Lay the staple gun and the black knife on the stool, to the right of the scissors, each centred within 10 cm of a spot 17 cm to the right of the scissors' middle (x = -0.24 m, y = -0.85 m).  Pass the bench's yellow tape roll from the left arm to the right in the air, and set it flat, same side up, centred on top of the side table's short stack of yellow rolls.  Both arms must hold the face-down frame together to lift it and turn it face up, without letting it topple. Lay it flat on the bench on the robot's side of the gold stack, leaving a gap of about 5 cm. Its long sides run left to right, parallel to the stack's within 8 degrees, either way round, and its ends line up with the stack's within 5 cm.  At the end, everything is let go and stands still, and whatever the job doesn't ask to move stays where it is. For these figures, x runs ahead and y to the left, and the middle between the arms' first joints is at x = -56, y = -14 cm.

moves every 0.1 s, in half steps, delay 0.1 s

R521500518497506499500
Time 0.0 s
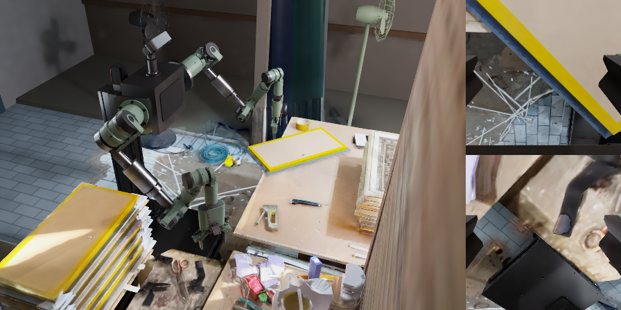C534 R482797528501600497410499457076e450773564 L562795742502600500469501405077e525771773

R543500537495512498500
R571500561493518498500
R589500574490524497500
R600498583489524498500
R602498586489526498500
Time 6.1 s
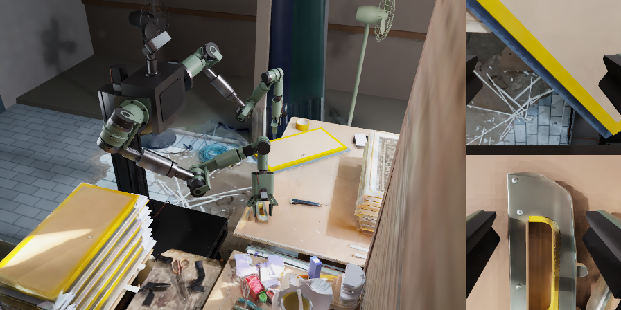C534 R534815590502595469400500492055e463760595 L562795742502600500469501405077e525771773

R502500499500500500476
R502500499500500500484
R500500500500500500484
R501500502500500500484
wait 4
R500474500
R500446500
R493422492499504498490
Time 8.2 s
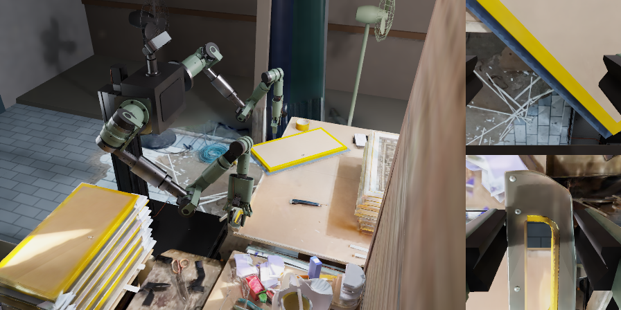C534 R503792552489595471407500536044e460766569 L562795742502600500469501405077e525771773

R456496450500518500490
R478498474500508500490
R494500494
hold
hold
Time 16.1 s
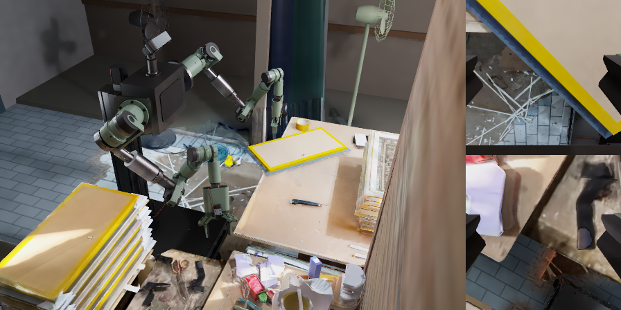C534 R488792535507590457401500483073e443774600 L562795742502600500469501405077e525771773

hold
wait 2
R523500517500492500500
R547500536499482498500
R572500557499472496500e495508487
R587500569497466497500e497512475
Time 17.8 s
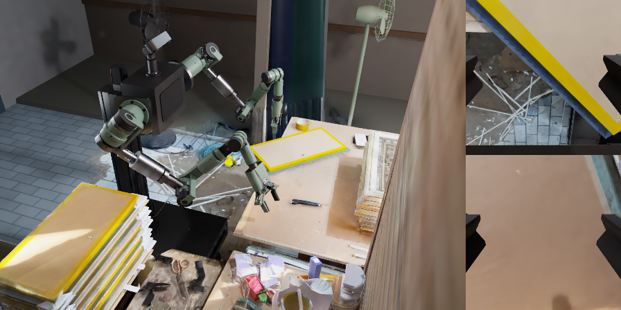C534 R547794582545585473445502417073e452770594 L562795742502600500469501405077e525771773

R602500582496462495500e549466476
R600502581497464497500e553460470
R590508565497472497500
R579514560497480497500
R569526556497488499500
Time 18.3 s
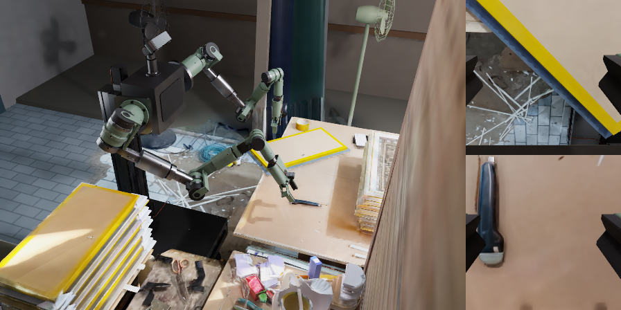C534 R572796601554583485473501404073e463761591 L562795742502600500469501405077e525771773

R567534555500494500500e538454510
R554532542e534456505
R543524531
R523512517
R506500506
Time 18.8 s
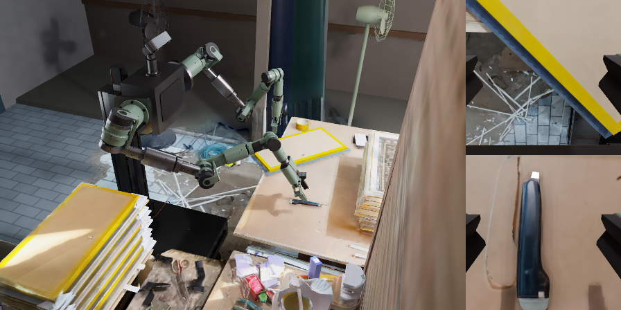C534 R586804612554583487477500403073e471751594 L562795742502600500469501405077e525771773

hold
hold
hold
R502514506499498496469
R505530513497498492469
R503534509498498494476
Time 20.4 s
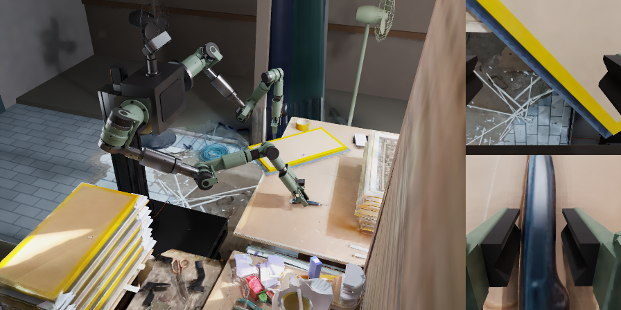C534 R587815615558580487479500402029e468754593 L562795742502600500469501405077e525771773

R500500500500500500480
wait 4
R500474500
R500448500
R494424494500504500490
R484412487500508500490
R451434460500524500490
R420460433500540500490
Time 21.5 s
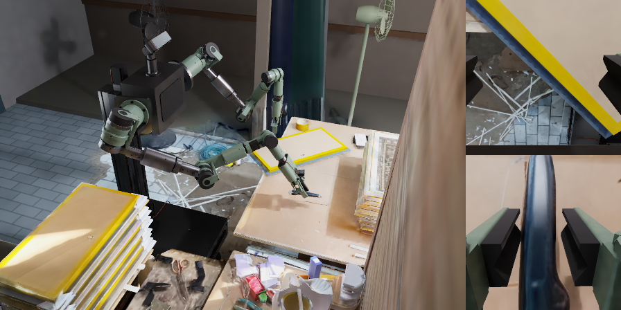C534 R584799612557580484473500404029e469754593 L562795742502600500469501405077e525771773

R403486420500548500490
R403496420500548500490
R400502417499548503490e477532478
R400498419500548500490e482526473
R400496417498548501490
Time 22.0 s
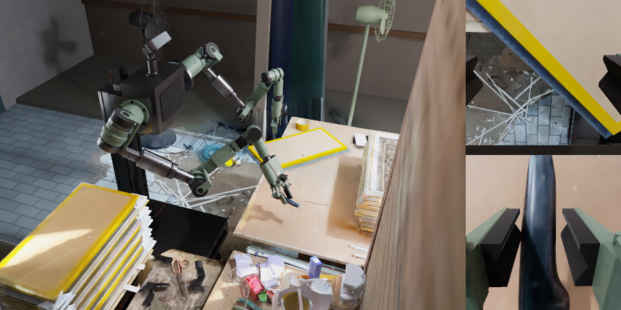C534 R559795592545581462434501425029e462762591 L562795742502600500469501405077e525771773

R398498418499550503490
R400496419500550500490
R400496419500548500490
R399498420501548502490e490516461
R399498420500550500490e494514453
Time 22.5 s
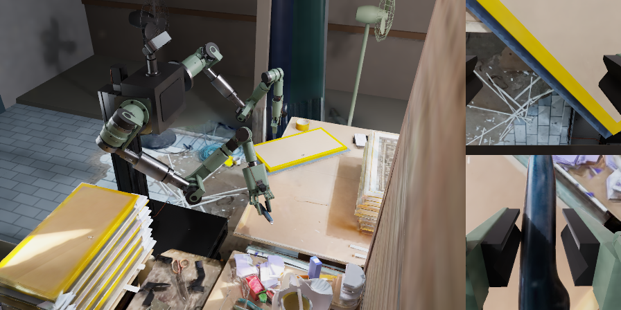C534 R533794571523581446408500462029e457768586 L562795742502600500469501405077e525771773

R400496417498550501490
R400496417501548502490
R400496419500548500490
R399496420500550500490
R408498427500546500490
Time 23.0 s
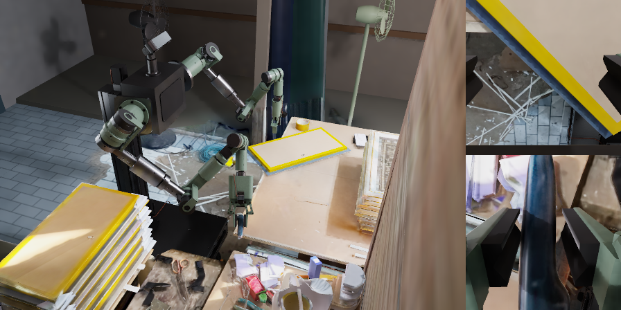C534 R504793548494581442401500511029e454772574 L562795742502600500469501405077e525771773

R418498434500540500490
R431498446500534500490e484510491
R442496453500530500490e485510505
R468500477500516500490
R492500495
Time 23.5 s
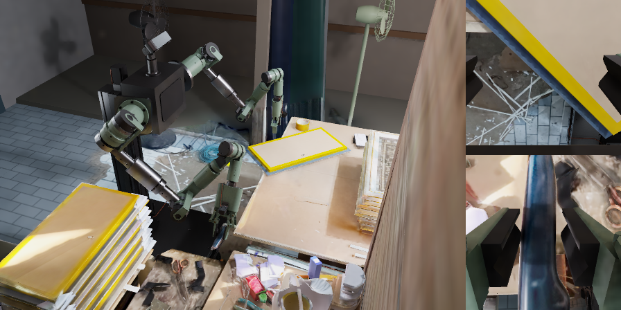C534 R488792535478581445407500537029e451774570 L562795742502600500469501405077e525771773

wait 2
R501500497e500500500
R509500490503498497490e501500504
R520498480504494494490e502498510
R528496466507494489490e504496516
R532496454508494487490e506496521
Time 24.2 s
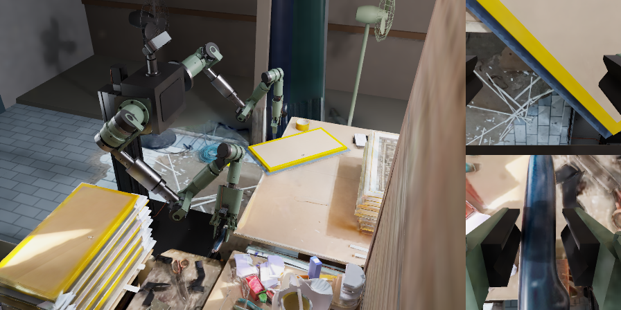C534 R491792531482583447407502536029e451774571 L562795742502600500469501405077e525771773

R533496443506494487490e504494524
R526498431505496485490e505494526
R515502418505498485490e505494526
R498508407502498489490e503494526
R481516401498500490490e503494526
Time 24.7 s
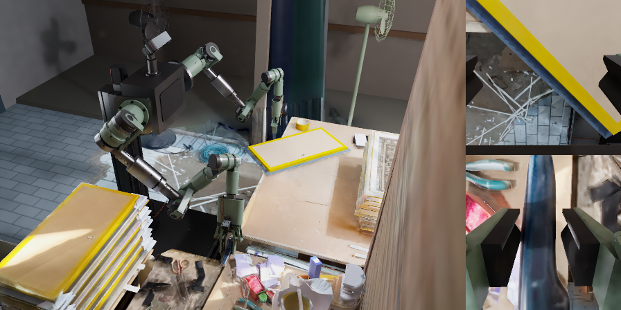C534 R497791513495587451406512531029e452772577 L562795742502600500469501405077e525771773

R462524397498504494490e501494527
R441532396497506499490e504492524
R421538401494506502490e500494523
R406544411494506506490e497496522
R394550424496508512490e501496519
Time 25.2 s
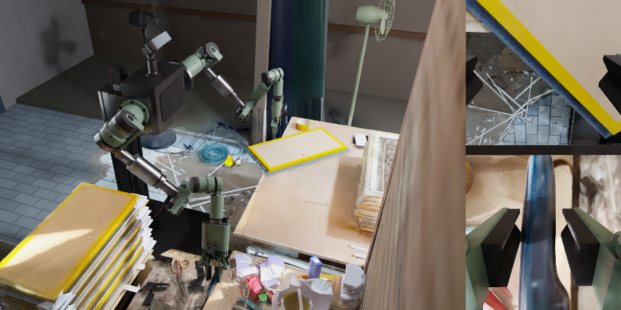C534 R482799486495585448407515533029e453770583 L562795742502600500469501405077e525771773

R390550438497508514490e500496517
R390546450495506517490e497498516
R397540463497504516490e497498514
R413532476498504513490e500498511
R435524485500504511490e498500507
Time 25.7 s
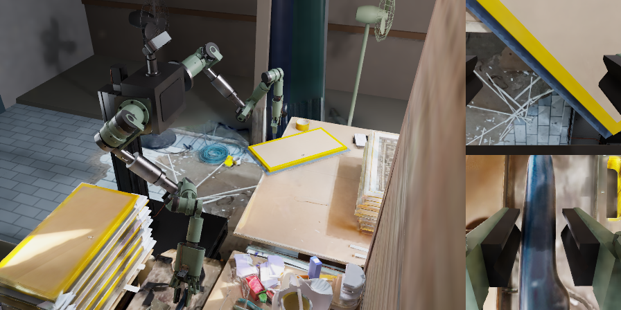C534 R455810472481582445407503537029e452770587 L562795742502600500469501405077e525771773

R463514492500502506490e499500504
R486504497e499500503
hold
hold
hold
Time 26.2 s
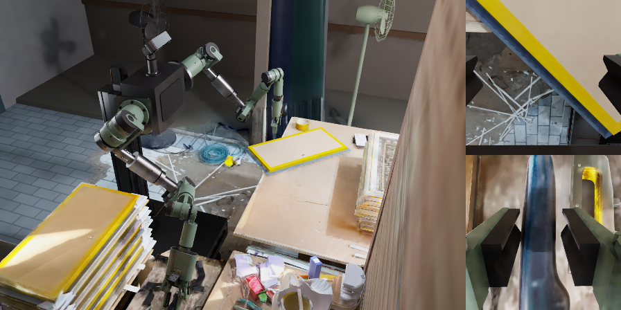C534 R448813471477581446408500538029e451770586 L562795742502600500469501405077e525771773

hold
R499516481
R499530462
R499540449e474526452
R499544445498498501490e468530448
R495538457
R496532472
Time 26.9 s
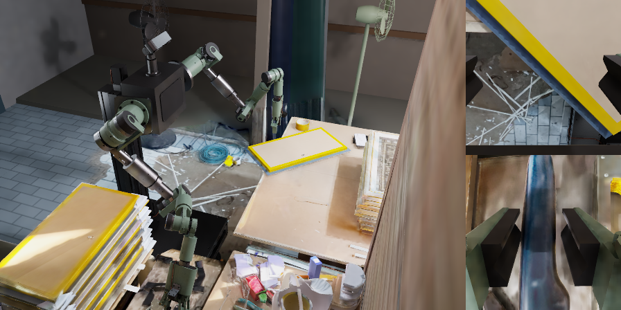C534 R448822461478581445407500537029e448774579 L562795742502600500469501405077e525771773

R499528485
R498526494e477516489
R499516498500500500514e479514490
R497504499501500502510
R500500500500500500508
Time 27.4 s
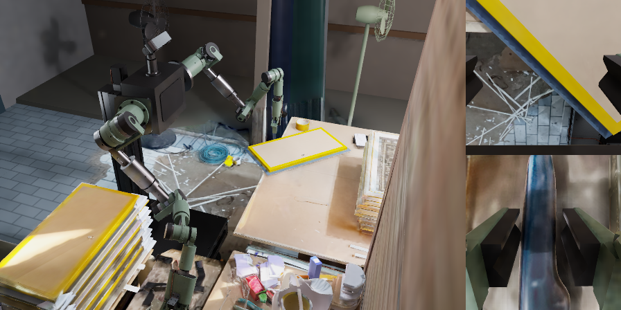C534 R448828458478580445407500537032e444777576 L562795742502600500469501405077e525771773

hold
hold
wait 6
R500480500
R500458500
R507442519
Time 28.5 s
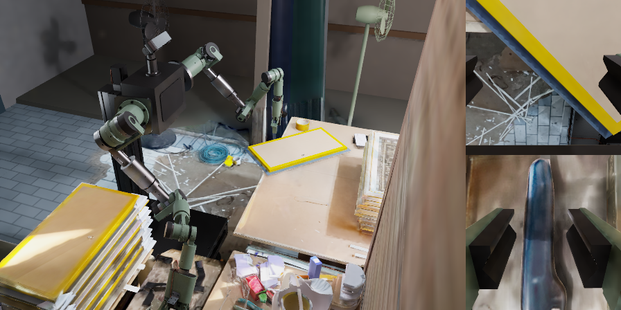C534 R448825458478580445407500537037e444776576 L562795742502600500469501405077e525771773

R512436534
R516452537e502500510
R514468533e489506506
R504486518
R501496504
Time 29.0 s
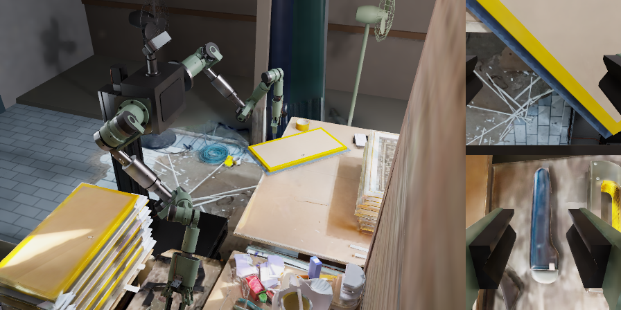C534 R451813465478580445407500537037e446775578 L562795742502600500469501405077e525771773

hold
hold
R501500504503500501500e502498499
R505496515505494502500e505496502
R513492531510486505500e507496508
R523488545515480505500e510492509
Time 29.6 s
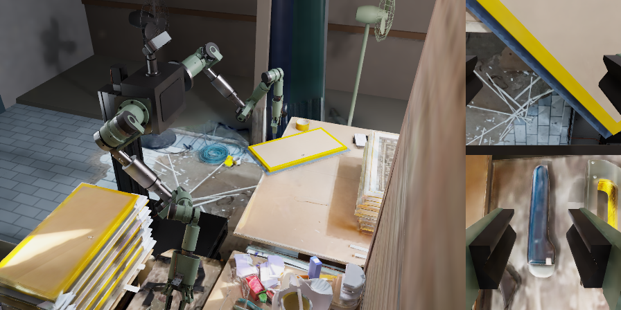C534 R451812467478582446406497534037e447775578 L562795742502600500469501405077e525771773

R530486559519476506500e513490512
R537482572521470505500e514490514
R540478581523464504500e514488516
R543474589525460504500e517486517
R546472596525456504500e518484519
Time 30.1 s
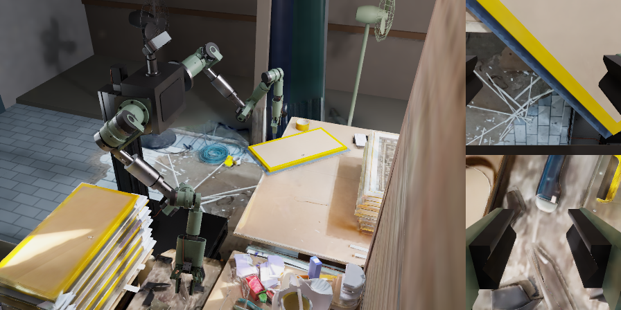C534 R460808486487590458401488505037e450772582 L562795742502600500469501405077e525771773

R547470600523454500500e516486520
R545468601523454498500e516486520
R542466598520454497500e515486518
R539466594518454496500e513486519
R532468588515456495500e511488517
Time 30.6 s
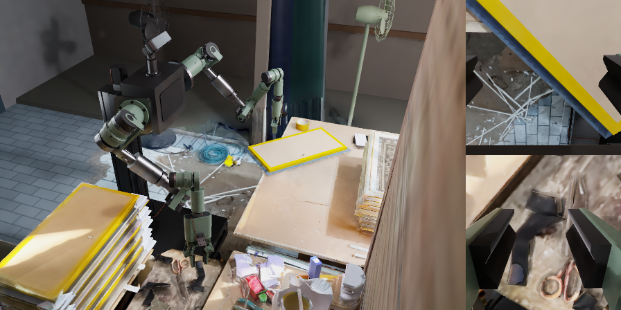C534 R471799512501597475409491460037e454768586 L562795742502600500469501405077e525771773

R526470578513462495500e509490514
R523476564509470497500e509490512
R517482547507478495500e506494511
R508488529503486497500e504496505
R503496509e501498502
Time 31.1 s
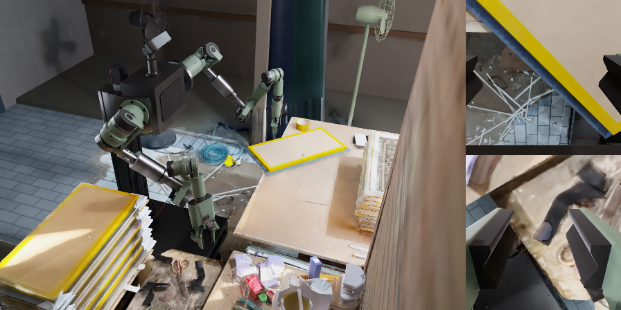C534 R477793528511598486424499435037e457766589 L562795742502600500469501405077e525771773

hold
hold
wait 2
L518496519
L535492538
L559488564
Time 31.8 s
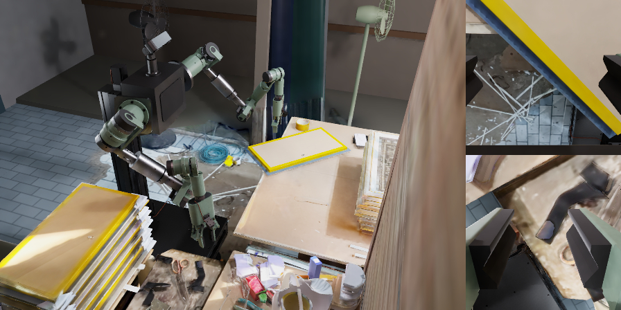C534 R477793529511598486425499434037e457766590 L565794746501600501469501405077e526768778

L576484581e531452591
L584488591495506491500e516454613
L585494594490516484500
L582506591485524476500
L579512584478532470500
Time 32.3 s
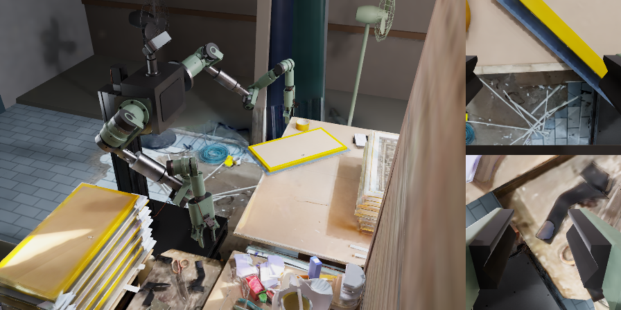C534 R477793529511598486425499434037e457766590 L584792766510599494459499409077e527761799

L566520576477534466500
L556522567475534467500
L550524561476532468500
L548520555478530470500
L534516541484522478500
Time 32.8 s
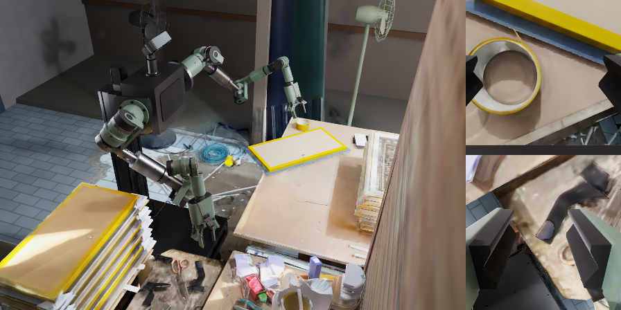C534 R477793529511598486425499434037e457766590 L601796783533588466430499428077e510763820

L523510528488514485500
L513504512493508492500
L504500505
hold
hold
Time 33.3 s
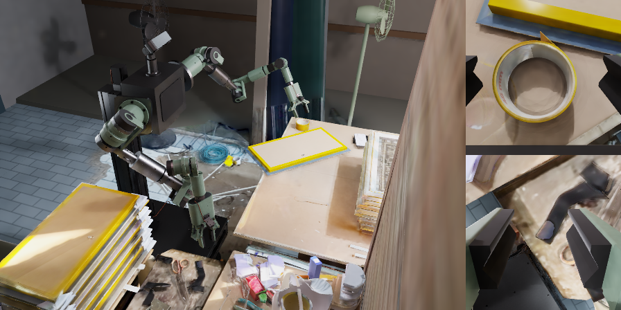C534 R477793529511598486425499434037e457766590 L605798788537582457424500436077e505764823

hold
L487508488500500500461
L472516476500500500461
L470522475501500502469
L470528477501500502488
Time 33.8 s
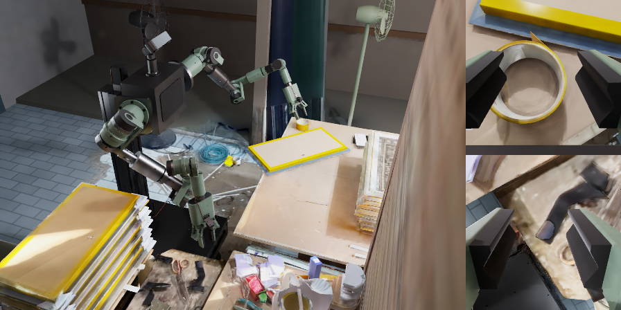C534 R477793529511598486425499434037e457766590 L603799786538582457424501435041e503765822

L484532487500500500505
L494536496500500500505
L499536498
L498536501
L498520501500498500464
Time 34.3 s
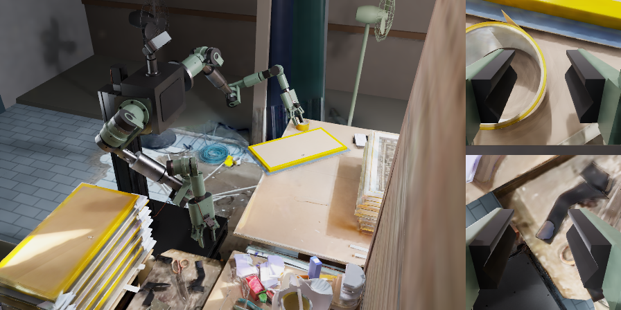C534 R477793529511598486425499434037e457766590 L600808783537582457424501436036e498769820

L500506500500498500464
L500500500500500500474
L500500500500500500494
L500500500500500500494
L500500500500500500494
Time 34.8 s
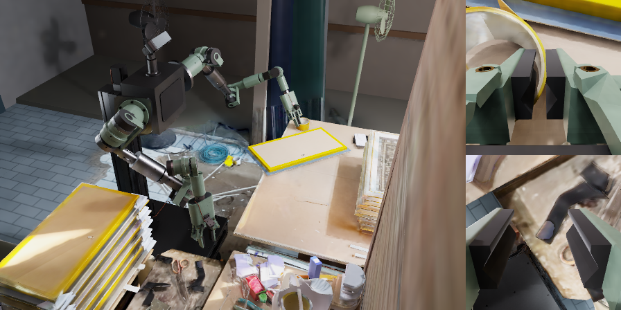C534 R477793529511598486425499434037e456766589 L600810783538582457424501435007e497770820

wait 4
L500474500
L500446500
Re484522468 L498422488500502500494
Re479528459 L494408477500504500494
R495500498 L479428437501512497494
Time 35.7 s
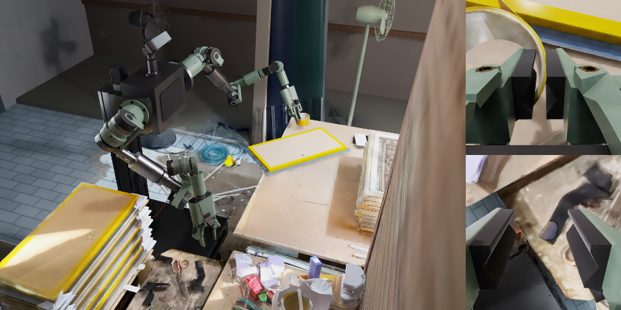C534 R477792529512598486425500434037e455768587 L598798781536582457424500435006e501768820

L466456400501518497494
Re484518468 L457478382500520500494
Re479522461 L456484378500520500494
L455486376500520500494
L455486376500522500494
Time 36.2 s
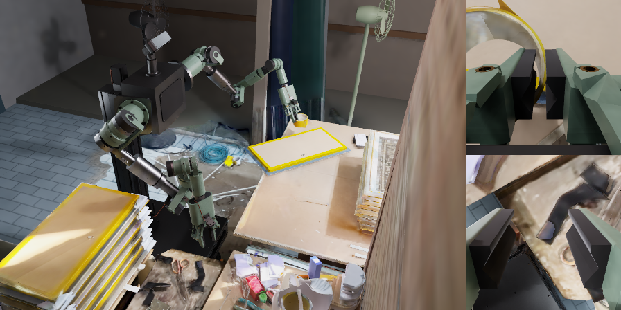C534 R477792529512598486425500434037e453770582 L589789755530582452415501448006e508768814

L456486378500522500494
Re486514473 L456486378498520501494
Re486514473 L453488377499520498494
L453488377499520498494
L449490378500520500494
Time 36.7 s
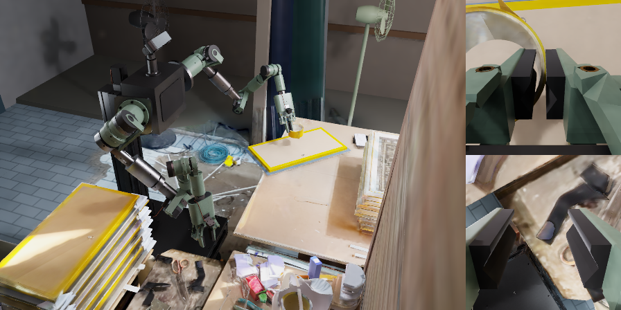C534 R477792529512598486425500434037e451772579 L577786722520582447406501465006e516771799

L447490379500520500494
R512496515502488499500 L445490379500522500494
R521492529501474497500 L444492382500522500494
R536486546501458496500e495504493 L441494383497520499494
R547482559500446494500e500502494 L437496385497520499494e503506409
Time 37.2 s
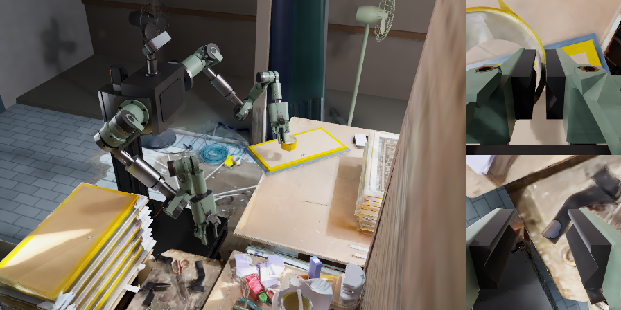C534 R480791533515598489435501424037e451772579 L562784691510582444401500483006e522772778

R556478573500432494500 L433496386500520500494e502502406
R563474586500422494500 L432496384500520500494
R567472591502420493500 L429500387500520500494
R567472591502420493500 L428502390500518500494
R567472591501418491500 L424502391500518500494
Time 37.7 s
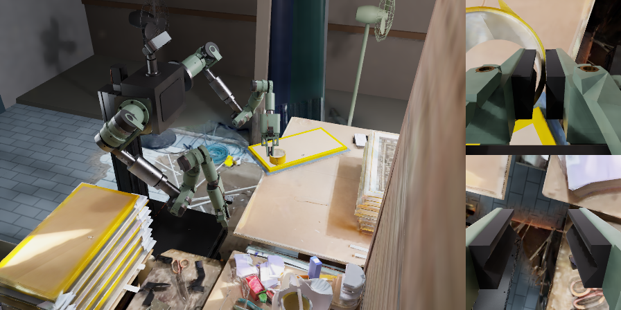C534 R496785553524597503497503400037e455769580 L545784662500582443400500501006e522772756

R567472591501418491500 L422502392500520500494
R565472591500420494500 L421504393498520501494
R565472591500420494500 L421504395498520501495
R556478588502428493500e528474496 L421504395500518500495e499472434
R545484584502438495500e522478496 L421504395500518500495e507464438
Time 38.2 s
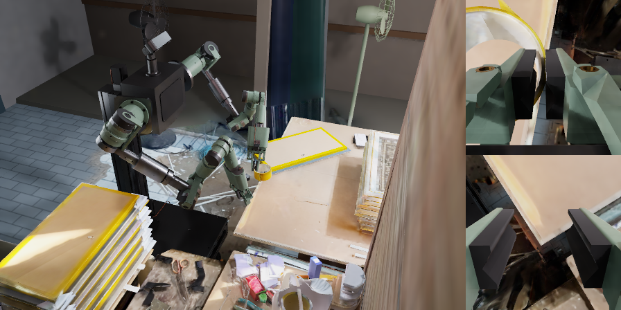C534 R514778577522595521567502425037e463762583 L525786634489582444402500518006e518769736

R533494584503444497500 L425504400499518498495
R525500587503450497500 L427504403499518498495
R517502570504462499500 L441502426500514500495e508462452
R511502553504472499500e507494495 L459500445500510500495e522460473
R503502526502486499500e502500487 L484498474
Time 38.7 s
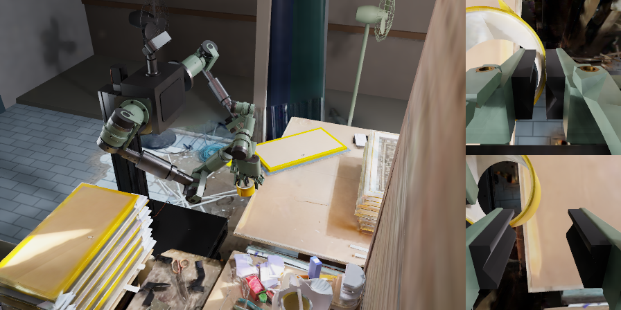C534 R522777598513594532592500462037e466757586 L506787610481582446405500533006e518760721

R497504503 L497498492
R497502497
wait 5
R502518506
R502534512499500503500
R502536510
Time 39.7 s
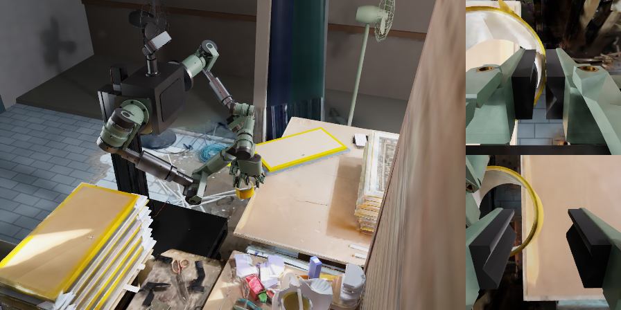C534 R523780600512594533594500466037e465759585 L505787608481582446406501534006e520758719

R502532510e485520488
R503530509e487520481
R503530508
R502516506498500501463
R501504502498500501463
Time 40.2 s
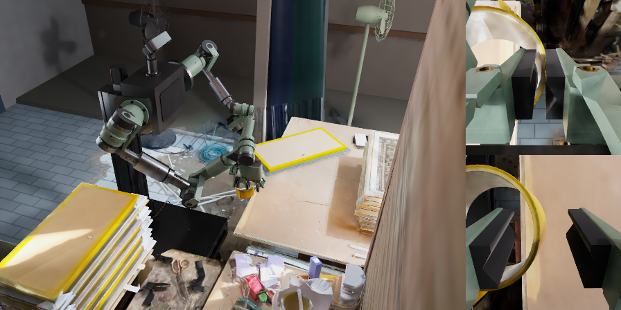C534 R523787603511594532594501465031e462762584 L505787608481582446406501534006e520758719

R500500500500500500474
R502500499500500500491
R499500498500500500492
R500500500500500500492
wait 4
L500500500500500500521
L500500500500500500521
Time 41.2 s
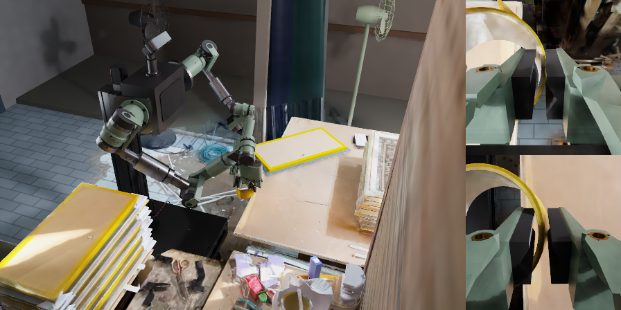C534 R523787603511594532594501465009e462763584 L506786608481582446406500533007e520758719

L500500500501498502518
R500500500500500500494 L500500500501498502506
R500500500500500500494
R500500500500500500494
hold
L505478515
L511454530
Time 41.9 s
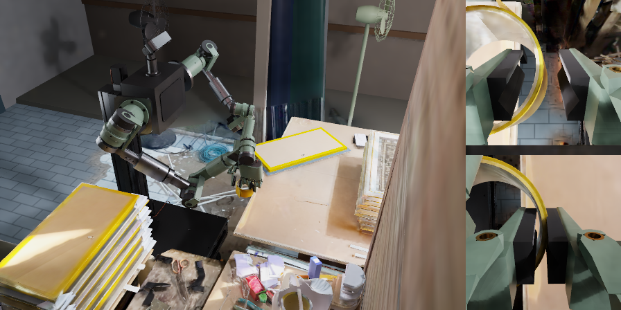C534 R523787603511594532594501466006e462763584 L505786608481582446406500534025e521758720

L522456560e550484544
L533468586e556492571
L545486607
L543498612
L535504590
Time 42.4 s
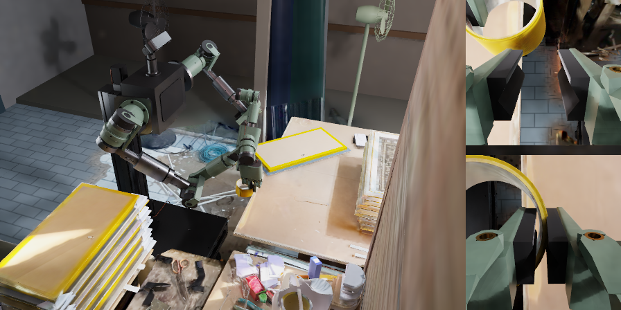C534 R523787603511594532594501466006e462763584 L514778631481582446406500534025e530757734

L526504565
L512502532
L503502509
hold
hold
